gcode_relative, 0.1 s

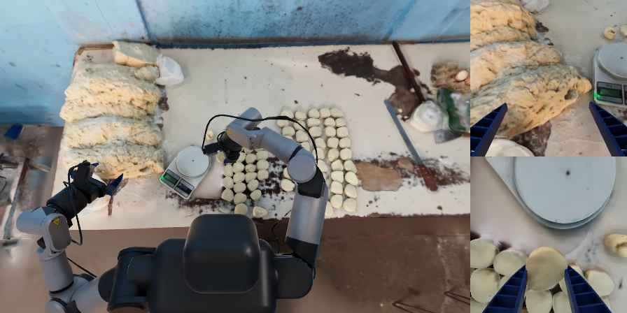R 441 -15 65, -6 28 -96, 94 33 4, 43. L 338 409 186, 74 -31 -60, -39 -92 -1, 102. Camera 67 -46 1144, 33 -2 -95, -1 -100 2

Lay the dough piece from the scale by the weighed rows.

T1 G91 G1 X-5.8 Y-37.4 Z-2.3 A-0.8 B0.1 C2.3 S40.2
